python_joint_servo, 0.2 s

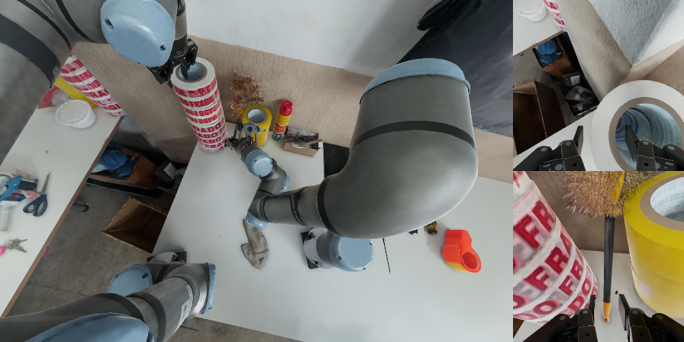R joints -31 -112 -138 21 58 54, 505 -9 95, 74 19 -65, -1 -96 -28, 31. L joints -99 -92 -87 -78 105 -48, 545 150 382, 26 22 -94, 64 -77 -1, 54. Camera 77 7 751, 37 -12 -92, -15 -99 7
right.servo_j([-0.544, -1.959, -2.409, 0.359, 1.013, 0.938])
right.gripper.move(0.031)
left.servo_j([-1.735, -1.609, -1.518, -1.362, 1.834, -0.838])
left.gripper.move(0.054)

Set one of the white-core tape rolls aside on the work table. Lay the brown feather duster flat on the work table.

right.servo_j([-0.603, -2.088, -2.320, 0.425, 1.053, 0.886])
right.gripper.move(0.032)
left.servo_j([-1.735, -1.607, -1.584, -1.295, 1.833, -0.838])
left.gripper.move(0.050)
